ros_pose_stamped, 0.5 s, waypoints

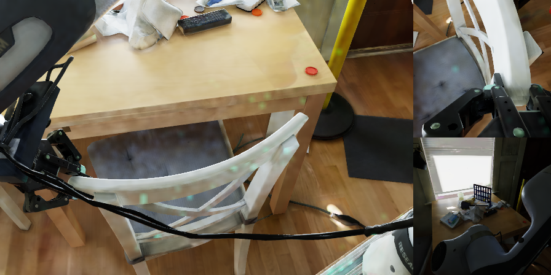R 381 386 133, -21 -53 -82, -77 61 -19, 22. Camera 8 388 651, 53 -34 -77, -54 -84 0
pose: {position: {x: 0.3809, y: 0.3863, z: 0.1328}, orientation: {x: 0.390, y: -0.871, z: 0.207, w: 0.214}}
gripper: {position: 0.0222}

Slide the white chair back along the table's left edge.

pose: {position: {x: 0.4153, y: 0.3952, z: 0.1640}, orientation: {x: 0.368, y: -0.879, z: 0.219, w: 0.208}}
gripper: {position: 0.0004}
